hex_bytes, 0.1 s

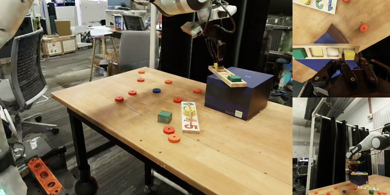R 282 239 904, 28 96 3, -12 0 99, 31. Camera 397, 0 40 92, 100 0 0

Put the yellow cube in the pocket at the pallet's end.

8117F981180680E7FC6C6
